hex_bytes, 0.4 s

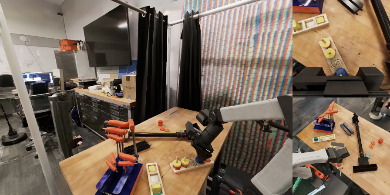R 257 440 494, -48 87 12, 23 -1 97, 32. Camera 470, -1 24 97, 100 2 0

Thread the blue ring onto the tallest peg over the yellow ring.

85E7DF733805804803B65
